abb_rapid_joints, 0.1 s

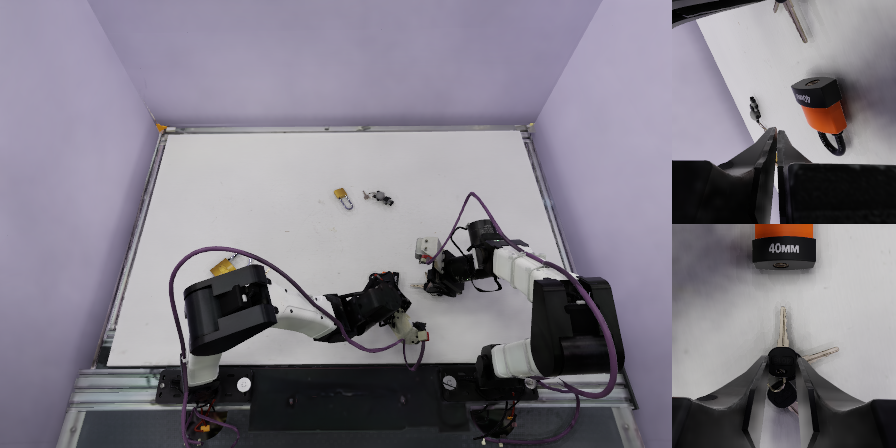R joints 2 81 34 -32 -43 -70, 223 -205 33, 12 69 -72, 98 -21 -3, 23. L joints -73 110 52 22 -23 75, 228 -107 62, 58 -60 -55, -38 40 -84, 0. Camera -156 7 953, 51 1 -86, 0 -100 -2
T_ROB_R: MoveAbsJ [1.8,81.3,34.4,-31.8,-43.3,-69.9], vmax, fine, tool0;
T_ROB_R: g_MoveTo 23.1;
T_ROB_L: MoveAbsJ [-73.1,110.0,51.6,22.3,-22.6,74.5], vmax, fine, tool0;
T_ROB_L: g_MoveTo 0.0;

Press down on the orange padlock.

T_ROB_R: MoveAbsJ [1.2,80.5,34.4,-32.5,-45.8,-70.8], vmax, fine, tool0;
T_ROB_R: g_MoveTo 0.4;
